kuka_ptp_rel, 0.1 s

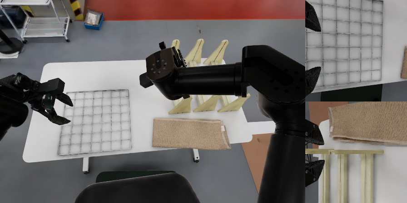R joints -112 -20 123 -100 -6 70 85, 495 -213 245, 4 -50 -86, 100 9 0, 32. L joints -25 57 -20 -107 -10 33 -91, 420 299 159, -2 -39 -92, -100 -7 5, 71. Camera 135 -5 866, 44 -8 -89, -3 -100 7

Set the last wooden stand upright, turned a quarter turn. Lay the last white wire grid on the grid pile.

END
